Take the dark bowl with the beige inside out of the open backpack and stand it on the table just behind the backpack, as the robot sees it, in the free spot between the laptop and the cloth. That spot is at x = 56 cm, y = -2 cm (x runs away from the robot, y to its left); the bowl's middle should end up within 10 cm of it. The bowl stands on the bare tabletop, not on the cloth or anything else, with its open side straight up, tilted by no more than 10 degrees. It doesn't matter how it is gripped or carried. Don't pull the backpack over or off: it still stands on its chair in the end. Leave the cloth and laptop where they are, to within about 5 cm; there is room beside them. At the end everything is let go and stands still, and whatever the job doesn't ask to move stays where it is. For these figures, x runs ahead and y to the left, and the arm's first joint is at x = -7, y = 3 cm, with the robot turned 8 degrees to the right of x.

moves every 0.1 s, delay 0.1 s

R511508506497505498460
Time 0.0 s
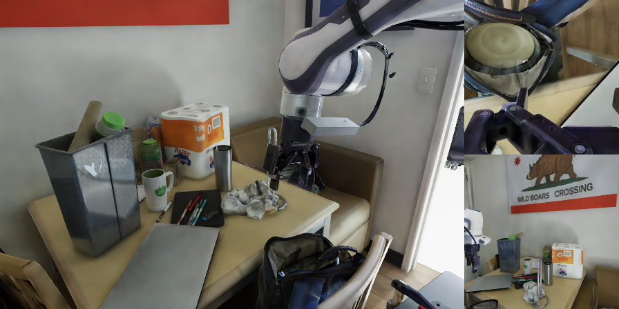C521 R530585401487598486418482446088e605473324

R522517511494510496460
R522516511495510496460
R527520513493512494460
R530522514492514493470
R529520514492513493480
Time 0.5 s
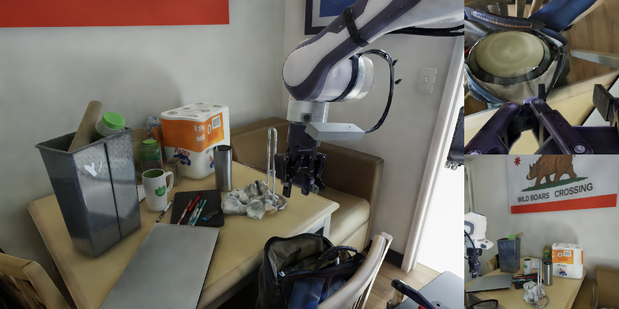C521 R536590404489598482412482455049e603473327

R532523516491514492490
R534524517491515492500
R530520517491514492500
R530522518491515492500
R531523519490515491500
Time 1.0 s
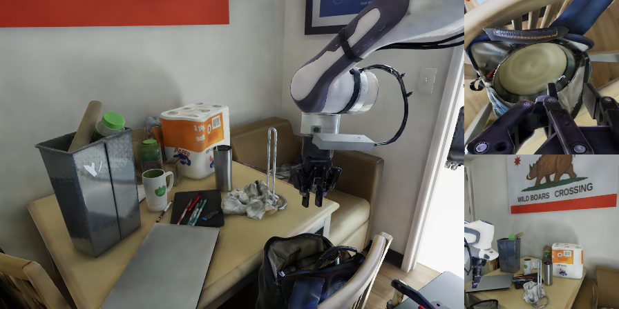C521 R547600409491596475405485474034e599474335

R528521517491514492500
R529524517490514492500
R530526517490515491500
R527523516490514492500
R527526515490514492500
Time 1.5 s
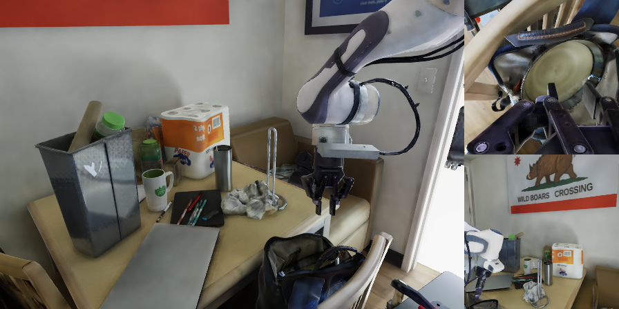C521 R558610414493594467401491493034e595476346

R525526514490514492500
R522525513490514493500
R515518510492510495500
R510516508493509496500
R505514505494509496500
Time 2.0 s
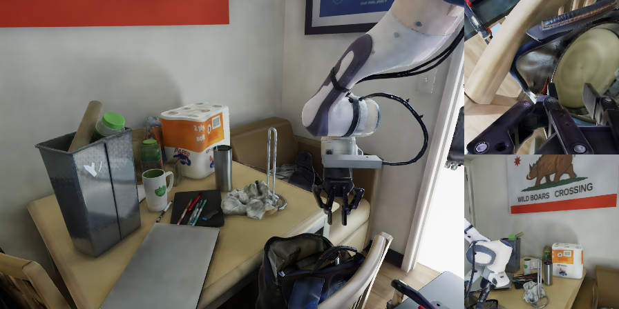C521 R567620417495591459400499508034e591480357

R503512504494508497500
R502510503495508498500
R502508503495507498500
R502507504495506498500
R502506504496506498500
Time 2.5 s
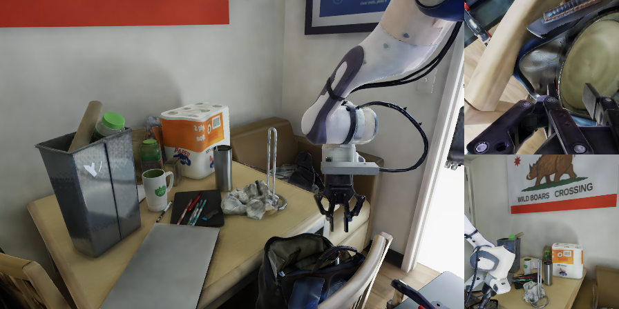C521 R569626417496590456401503515034e589482363

R502506503496506499500
R502506503496506499500
R501503503497505499500
R500500503497504499500
R499498504498503500500
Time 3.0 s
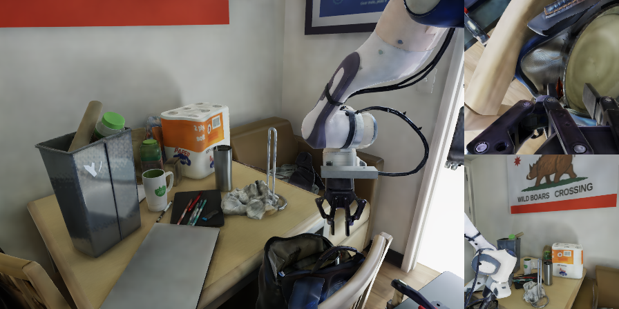C521 R570629417495589454402505519034e588484366

R499497503498503500500
R499497503498502500500
R499497502498502500500
R499497502
R499498502
R500499501
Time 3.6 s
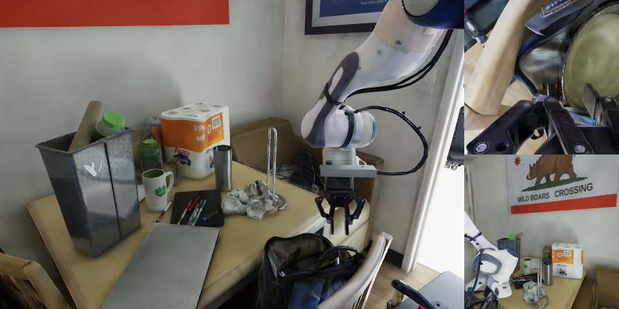C521 R570628418495588453402505521034e587485367

hold
hold
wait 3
R499512493
R497523486
R498523487
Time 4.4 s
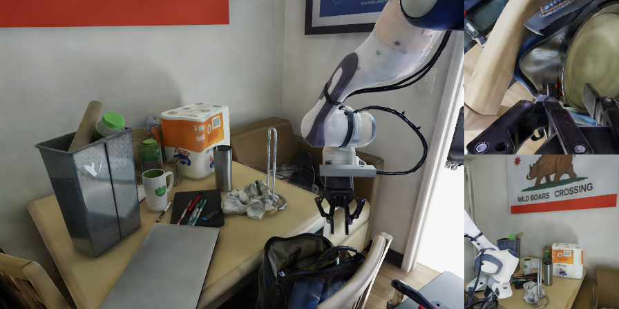C521 R570629418494587452403506522034e587485368

R497528485
R496528486502499501500
R496527486503499501500
R497523488503499501500
R498520490503498501500
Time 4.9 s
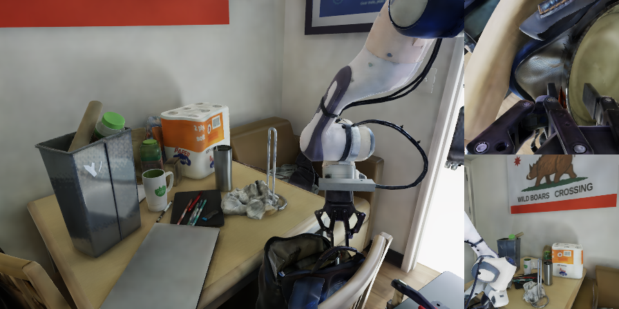C521 R569637413494586450403507523034e585488371

R498517492503498501500
R498515493504498502500
R498514493504498502500
R498513493504498501500
R498512493503497501500
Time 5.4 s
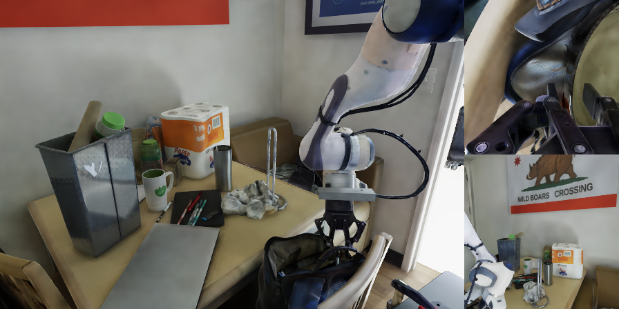C521 R569642411494586450403507524034e584490373

R498512493503497501500
R498510494503497501500
R498508496503498501500
R499506497503498501500
R499505498504498501467
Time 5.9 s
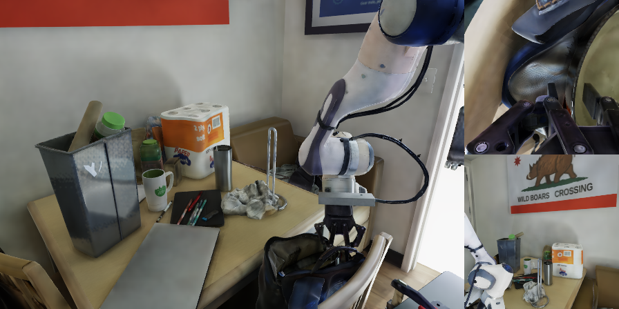C521 R569645409494586450403507524034e583490374

R499504498504498501467
R499504498504498501470
R499502497503498501481
R499500497502498501491
R500499498501500501494
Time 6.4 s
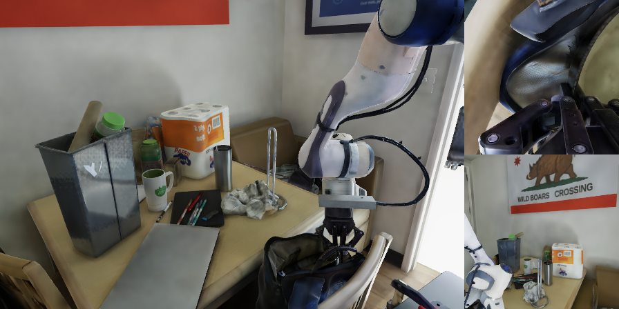C521 R568646409494587452403506522007e583490374

R500499498501500500494
R500499499500500500494
hold
hold
hold
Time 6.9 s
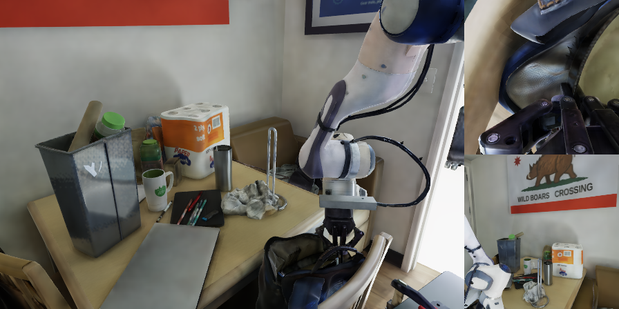C521 R568646409494588453403505522006e583490373

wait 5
R500493499495500497495
R500487499491500494495
R499475501485500489495
R499467504481500486495
R496451508480499485495
R492440512482499486495
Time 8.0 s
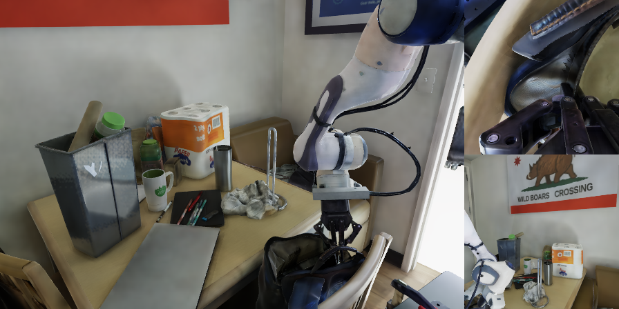C521 R567639406500581441404516521006e582490373

R489430514491499492495
R487423512500499498495
R485431516509500505495
R485437518516500510495
R483453523520500513495
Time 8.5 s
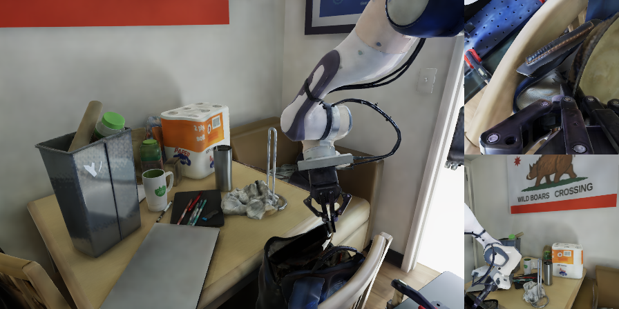C521 R561618411504578437404521519006e583487368

R481468526522500515495
R476484530522500517495
R473495533521500517495
R478499526516499513495
R477503528515499512495
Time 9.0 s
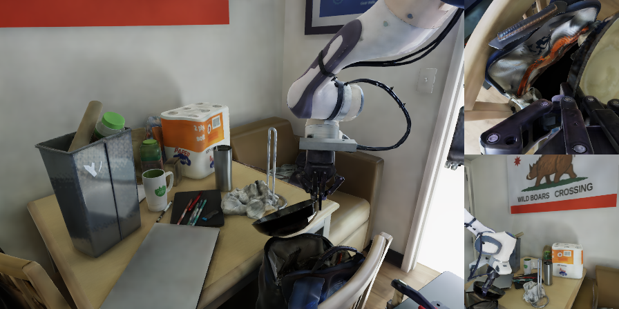C521 R553610422490591460403499523006e589480357

R474505532516499513495
R474503532515499512495
R473506535516499512495
R472510538516499513495
R473511538516499512495
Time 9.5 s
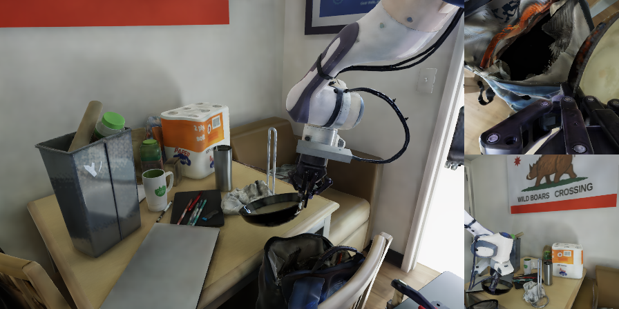C521 R545614432477595477404482521006e588480357

R473515539516499511495
R473518541516499511495
R473519541516499511495
R476524540515499510495
R477529540514499510495
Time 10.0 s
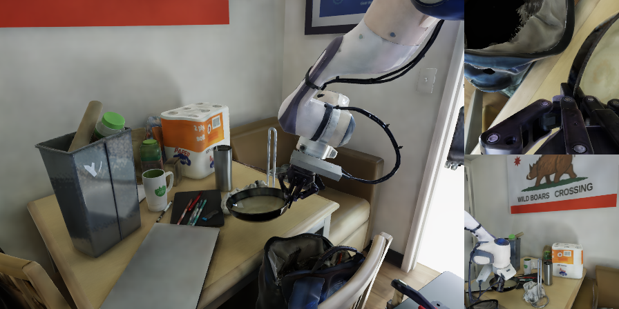C521 R536621443464593495408465516006e584483362

R479531540512499509495
R484535534509499507495
R488535529506499504495
R491532524504499503495
R492521521504500502495
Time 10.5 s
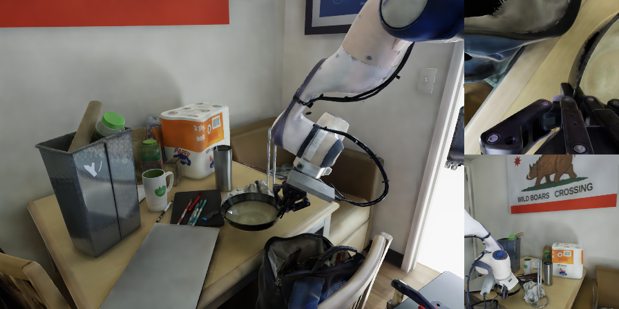C521 R532634449458591504410458511006e580490372

R492516520504500503495
R492512519503500503495
R492510518503500503495
R493509517503500502495
R494508517503500502495
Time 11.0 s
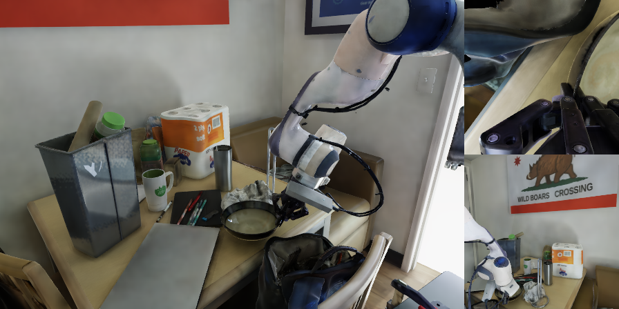C521 R532642450457590504410457511006e578495378

R494507516503500502495
R494507516503500502495
R494507516503500502495
R494506516503500502495
R494504515503501502495
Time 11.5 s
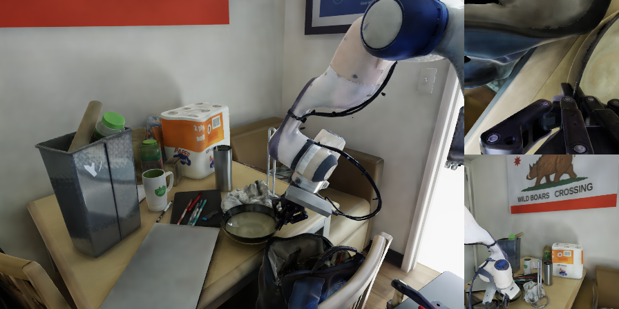C521 R531645450457590504410457511006e578497380

R495503514503501502495
R495503513503501501495
R496502513
R496502513
R497502512
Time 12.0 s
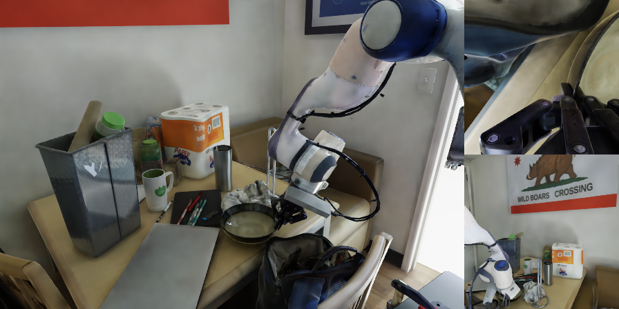C521 R531646451457590506411456511006e578498381

R498502509
R499502505
R500502502
hold
hold
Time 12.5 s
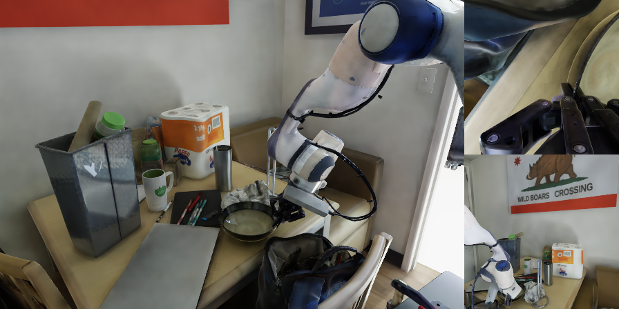C521 R530646454456589507411455510006e578499382

hold
R501502500500499500528
R501502500500499500528
R501502499500500500526
R501501498499500500516
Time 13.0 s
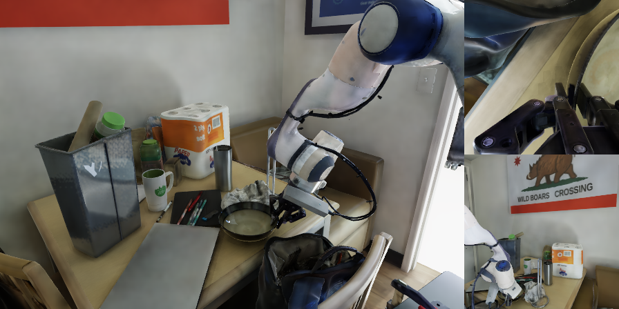C521 R530646454456589507411455510023e578499382

R500500498499500500506
R500498498
R500498498
R500498498
R500498498
R500498498
R500498498
R500498498
R506484497
R512469496
R519448495
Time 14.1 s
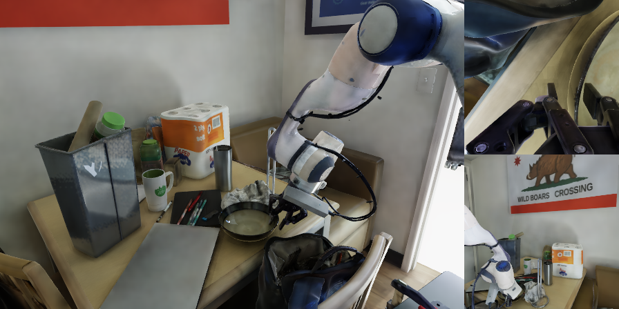C521 R530646455456590507411456510035e578499382

R524432491
R523426488499500500540
R519428485499500500540
R512450483498500500540
R507472482498500500540
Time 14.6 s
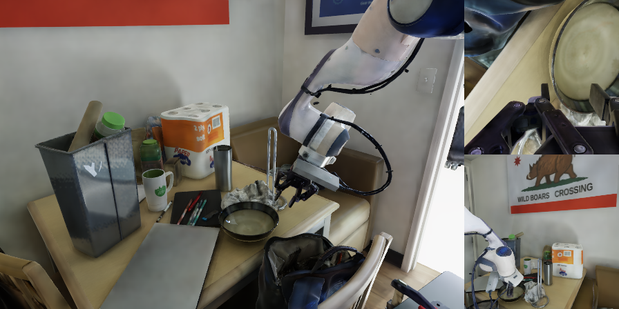C521 R536624457456589508411455509052e584488371

R505491484498500499531
R504501487498500499521
R503503490498500499512
R503501493
R502499495
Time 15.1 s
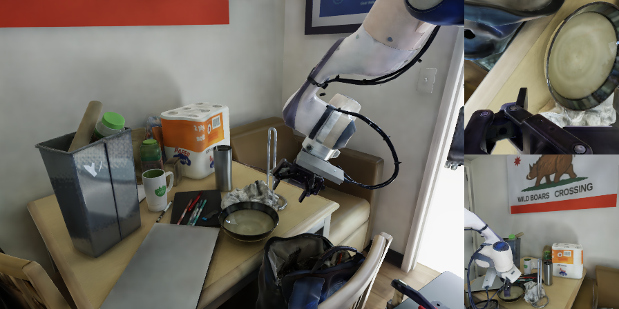C521 R537620453456589507411455510089e586484365

R501498497
R500497498
R500497499
R500498499
hold
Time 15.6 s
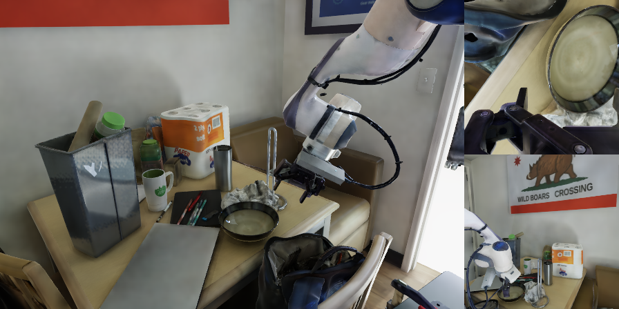C521 R538619453456589507411455510089e586484365

hold
hold
hold
hold
hold
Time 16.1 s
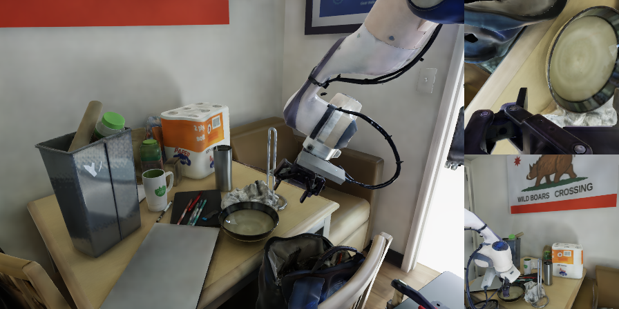C521 R538619452456589507411455510089e586484365

hold
hold
hold
hold
hold
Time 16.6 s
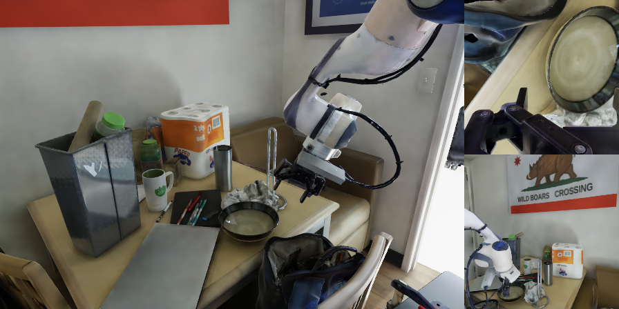C521 R538619452456589507411455510089e586484365

hold
hold
hold
hold
hold
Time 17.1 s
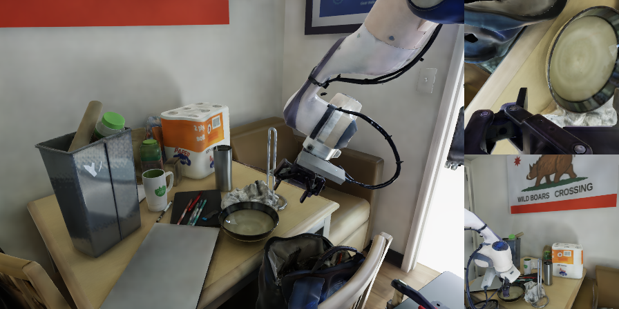C521 R538619452456589507411455510089e586484365

done
